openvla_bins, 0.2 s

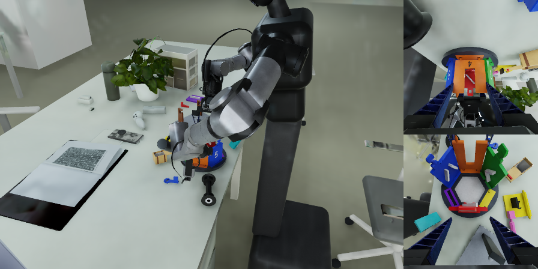R 26 -19 1419, -11 99 6, -98 -12 17, 92. L -15 71 1265, 18 20 96, -97 -13 21, 79. Camera 834, 0 -84 -54

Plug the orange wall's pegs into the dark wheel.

128 128 128 128 128 128 229 128 131 129 128 128 128 159
